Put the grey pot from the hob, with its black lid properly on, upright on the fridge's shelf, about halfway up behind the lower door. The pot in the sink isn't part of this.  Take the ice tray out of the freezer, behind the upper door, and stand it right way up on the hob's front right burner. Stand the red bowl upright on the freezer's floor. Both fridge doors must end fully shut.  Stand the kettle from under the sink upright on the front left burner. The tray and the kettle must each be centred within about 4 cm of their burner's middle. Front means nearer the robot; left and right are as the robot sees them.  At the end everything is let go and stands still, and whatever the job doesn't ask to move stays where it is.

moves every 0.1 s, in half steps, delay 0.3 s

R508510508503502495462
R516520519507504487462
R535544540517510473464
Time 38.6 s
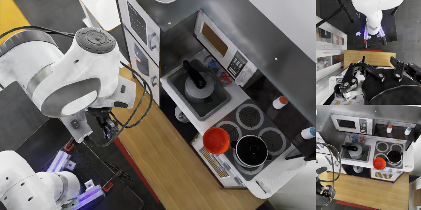C572 R456682292482596480437504578089e378619229

R548566556524514463475
R555586566530520454485
R557594568534522447495
R557596566535522445500
R558594562535524443500
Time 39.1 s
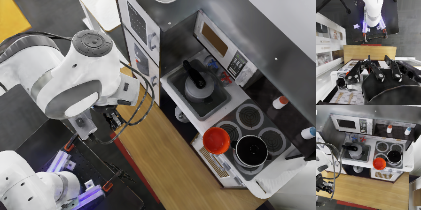C572 R463687299493599489440505580053e378620229

R556588556533522444500
R555584551530522448500
R549572541526520453500
R544564536525518459500
R537548526518514470500
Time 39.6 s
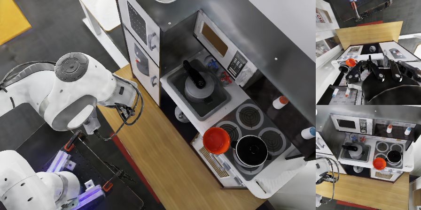C572 R476704315525596510452503588050e373621228

R530538520514512477500
R520522509508508485500
R514512503504506491500
R507504498503504495500
R505500497
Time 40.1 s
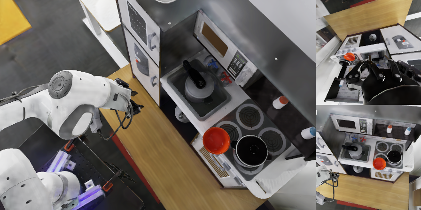C572 R483714323546587519460501592050e372620235

R503500495
R503500495
R501502494
R501502496
hold
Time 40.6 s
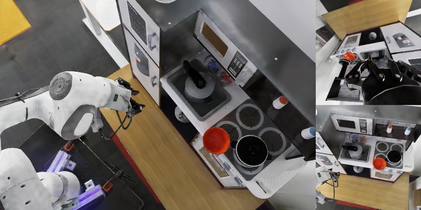C572 R484715323548585520461500592050e372620237

hold
hold
R499496498
R498510508498498501500
R497526518
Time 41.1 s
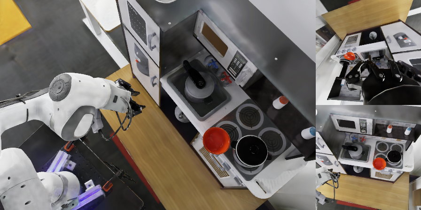C572 R484715323549585520462500592050e372620238

R495562544496492507500
R497596567495490511500
R498626588492486516500
R503644602491486520500
R507644611492486523500
R510640614494486523500
R514634613497486522500
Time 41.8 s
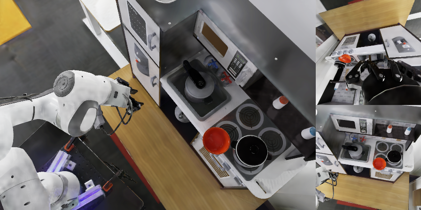C572 R482727330547586519457503590050e381617246

R517630612498486522500
R521634611499486520500
R523640611499486520500
R532650607498484516500
R542658602495482513500
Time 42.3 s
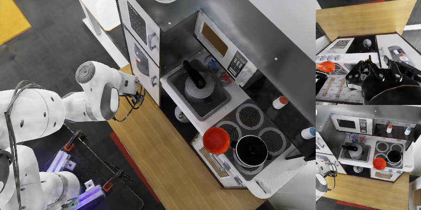C572 R480750345537591518447504585050e409617263

R550650589494484509500
R553640577492486506500
R556620564493492502500
R559604552494496499500
R554582539493498496500
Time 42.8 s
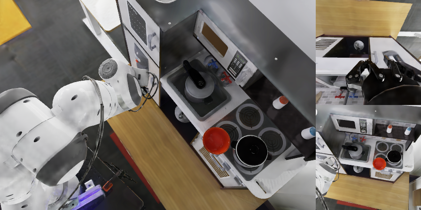C572 R483772362526594523437499578050e439630275

R548568529493500496500
R535548517493500496500
R527534507493500496500
R521526499493500496500
R518522494493500496500
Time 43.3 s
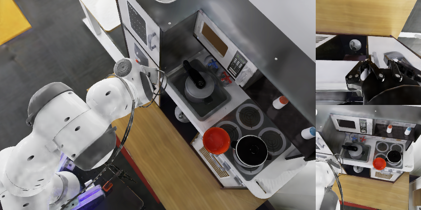C572 R490786370523594524435497576050e451643283

R516520494491500496500
R515520491491500496500
R510518494493500496500
R507514498
R504508499
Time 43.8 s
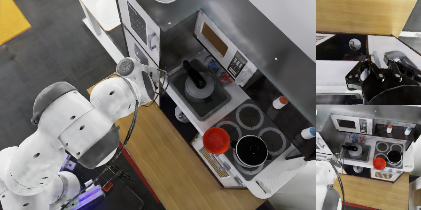C572 R492788371524594523435498576050e452645284

hold
hold
hold
hold
R499498498
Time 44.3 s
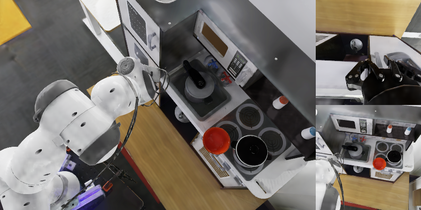C572 R493790371525595521435501576050e452647286

R499498498
R499498498
R499498498
R499498498
R499498498
R499498498
R499498498
R499498498
R499498498
R499498498
R499498498
R499498498500500500460
R499498498500500500460
R499498498500500500460
R499498498500500500463
R498496500500500500473
R503496495500500500483
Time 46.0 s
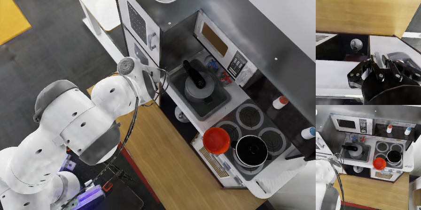C572 R493790371525595521435501576032e452647286

R505496497500500500483
R505496497500500500483
R505496497
R505496497
R505496497
R505496497
R490496491500506500490
R475496485500512500490
R443496473500526500490
R416494464500538500490
R389494459498548500490
R370494461499554498490
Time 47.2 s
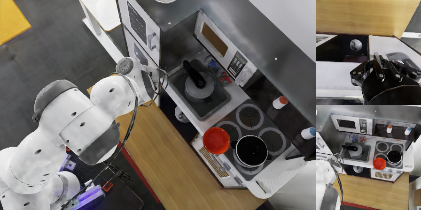C572 R491790370525595520437500577018e451646286

R359494468499558498490
R353494477499558496490
R352494491499556496490
R351494501500556498490
R350494515500556498490
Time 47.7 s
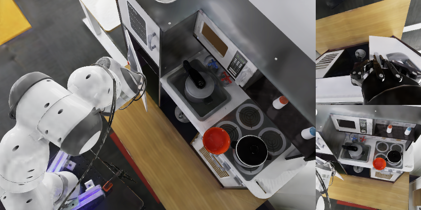C572 R472790364529595512463500593018e440639290

R351494526500556498490
R354496539500556498490
R355496550500556498490
R360496563500556498490
R364496573500556498490
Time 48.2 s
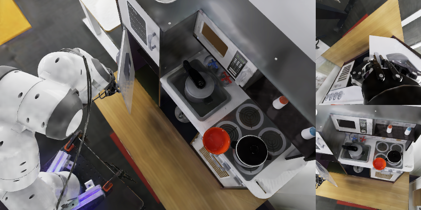C572 R448790364532595500498501600018e429636295

R374496579500552498490
R384496584500548498490
R405496575500538498490
R424496565500530500490
R444496550500518500490
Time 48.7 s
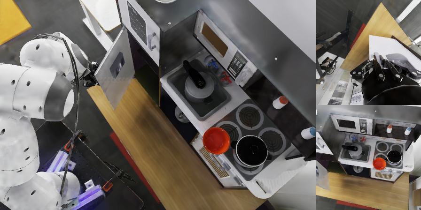C572 R427790373530595489532501595018e421639303

R457496539500510500490
R465496530
R468496527
R471496526
R471496526
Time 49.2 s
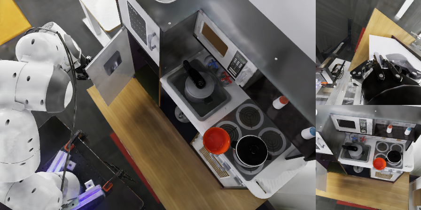C572 R420790379529594484546501589018e419643307

R473496524
R479496519
R484496513
R490496508
R493498504
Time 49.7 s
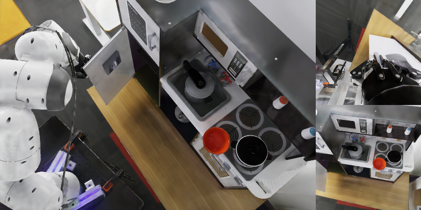C572 R417790381529594483547501588018e418644309

R495498503
R496498501
R496498499
R498498500
hold
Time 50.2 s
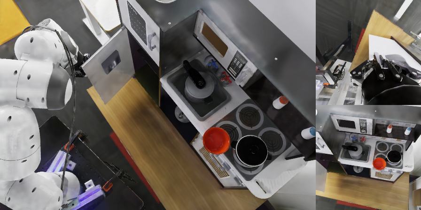C572 R416790382529594483547501588018e417645309

R498498500500498502532
R498498500500498502532
R498498500500498502532
R511504490500502500523
R519514482499504498513
R519518480
R515516483
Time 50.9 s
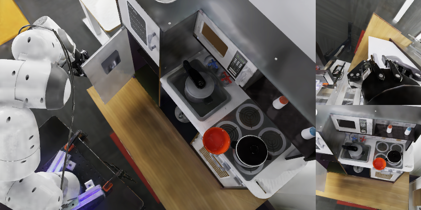C572 R413787384528595485545500589042e417644309

R508512492
R500508500
R497506505
R496504507
R496504507
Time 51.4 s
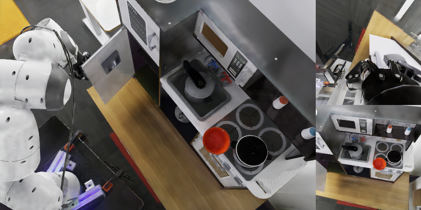C572 R416789381529594483546502589050e417644309

R497504505
R491490512
R483474516
R477434535501498502522
R471396550501498504522
R481354565502496509519
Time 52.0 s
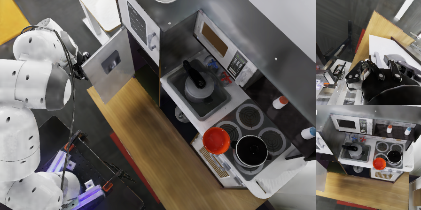C572 R415789382528594484547501588050e417644308

R492328570501492513510
R509318570502488515500
R517320564502484517500
R535334540500480516500
R547346518498474516500
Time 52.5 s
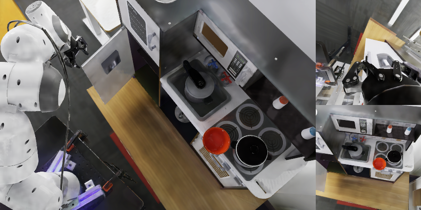C572 R411770394525596489546498589072e415639305

R574364478497468512500
R596374448498462510500
R613394413497458505500
R619410388496456501500
R621430372497454497500
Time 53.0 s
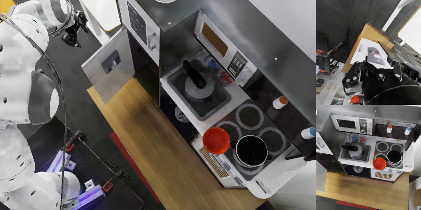C572 R421742403518598496535497594072e415630294

R617442365497454495500
R616448360497454495500
R619450359500454494500
R620450361500454494500
R619448365502454492500
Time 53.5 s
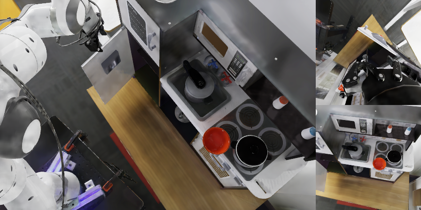C572 R446728387519598499511499599072e412621277

R618448369501456494500
R615450372501454494500
R617454375501456494500
R617458379502458492500
R619468382502466492500
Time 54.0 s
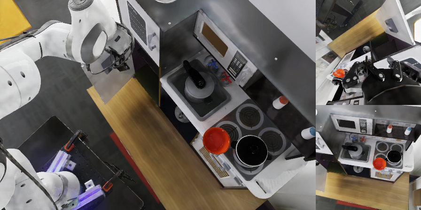C572 R472720363523597504486499599072e403616263

R620474386500470492500
R621486390501480490500
R624494395502486490500
R625508398503494488500
R631518399501500488500
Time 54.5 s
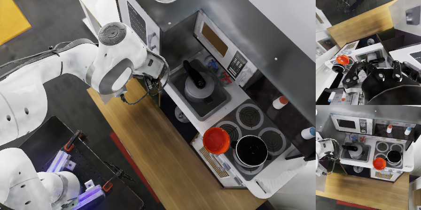C572 R498714340527596508468501595072e400615255

R636532403499508487500
R640542406499516487500
R645550409500522485500
R650552414500530485500
R653556417502536484500
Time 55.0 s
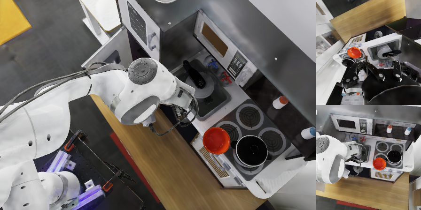C572 R523717318535593509471501596072e406615254

R655558418502538484500
R652556421502538484500
R650554423502536486500
R634546435502532486500
R621538446501528488500
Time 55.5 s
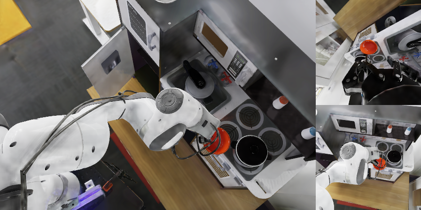C572 R547727299545589501492502600072e422619257

R594528464501520490500
R574518478500514494500
R550508492499508496500
R533500500
R522494503
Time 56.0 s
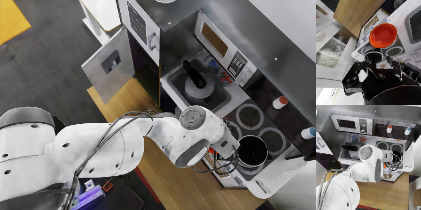C572 R567735286551586494512500599072e437625260

R516494504
R514494503
R510496502
R506500501
hold
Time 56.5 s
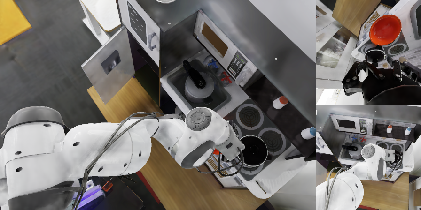C572 R571736285552585493515499599072e441627261

hold
hold
hold
hold
hold
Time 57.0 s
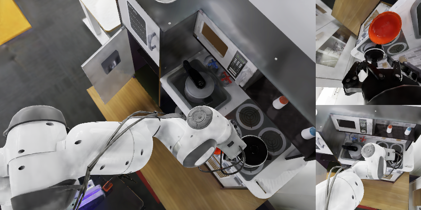C572 R572736285553585492514500599072e441628262

hold
hold
R500512502500504500500
R499524506500508500500
R501550511500516500500
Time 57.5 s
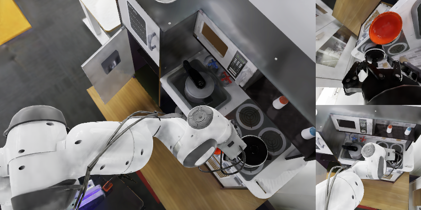C572 R572736285552585492514501599072e442628262

R502572515500522500500
R509578515500520500500
R513576514500516500500
R519566507500510498500
R520556501500506498500
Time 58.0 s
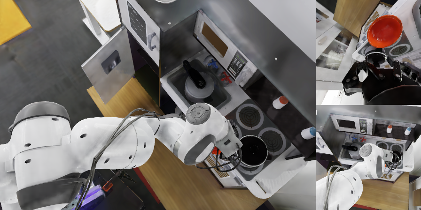C572 R571742286551585488522501597072e443630265

R520546501
R520538503
R516526504
R513514505
R509508506
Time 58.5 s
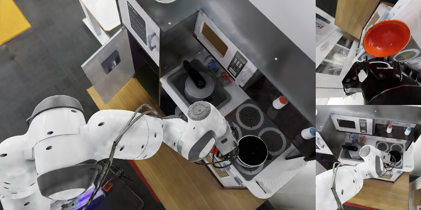C572 R572754286549585483529502596072e449635270

R508504508
R506502508
R504504507
R503504505
R501504502
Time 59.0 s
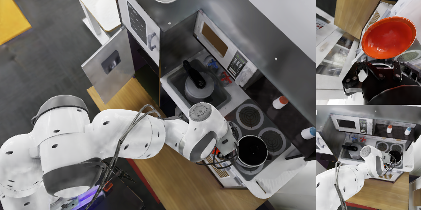C572 R573756286549585483529502596072e450637271

hold
hold
hold
hold
R498500500500502500460
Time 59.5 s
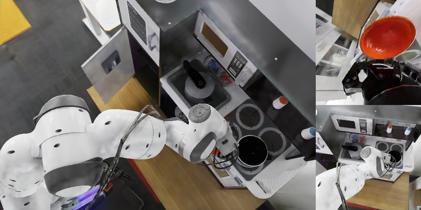C572 R574756287551585484528501596072e451638271

R498500500500502500460
R498500500500500500460
R498500500500500500460
R499500498500500500460
R499500498500500500462
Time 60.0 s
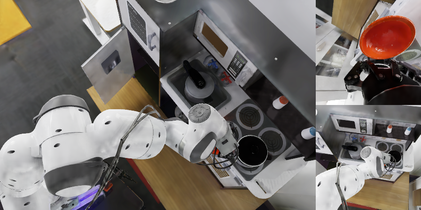C572 R574756287551585484529500596054e451638272

R499500498500500500467
R498500500500500500467
R498500500500500500467
hold
hold
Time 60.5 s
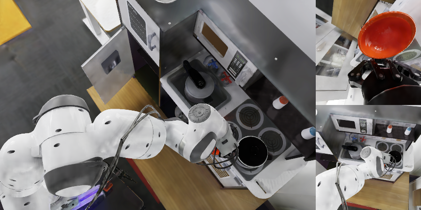C572 R574756287551585484529500596033e450637271

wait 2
R496482499
R494466499
R476442496500492500490
R458420495500488502490
R450420493498484501490
R448428493498484501490
R458450493497488503490
R470470496499492504490
R480482499499492504490
R488488499497494503490
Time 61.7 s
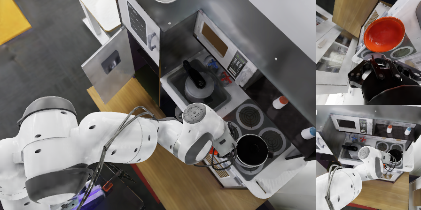C572 R570746287553584487525500597033e445632268

R494488500498494501490
R496486499
R496486499
R497488497
R497492497
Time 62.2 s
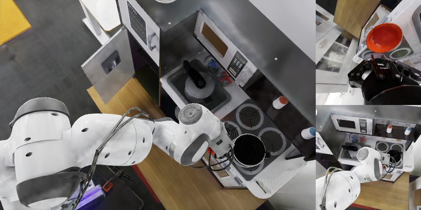C572 R567745287552584488523500597033e442629267

hold
hold
hold
hold
hold
